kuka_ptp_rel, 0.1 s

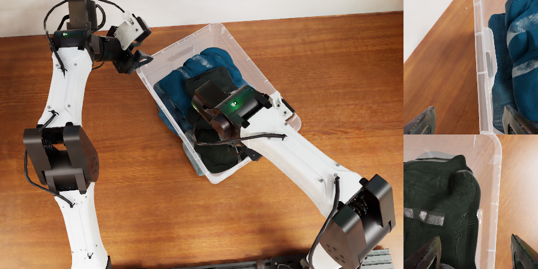R joints 36 101 89 -82 30 93, 296 -139 181, 23 -44 -87, -84 -54 5, 54. L joints -2 137 130 -52 40 51, 568 130 155, 36 -66 -67, -89 -46 -3, 56. Camera 39 20 903, 35 -3 -94, -8 -100 0

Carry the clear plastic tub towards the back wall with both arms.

R: PTP_REL {A1 -0.10, A2 -0.22, A3 -0.31, A4 -0.09, A5 -0.04, A6 0.66}
R: GRIP(55.2)
L: PTP_REL {A1 -0.34, A2 -0.05, A3 -0.15, A4 0.30, A5 -0.20, A6 -0.38}
L: GRIP(55.3)
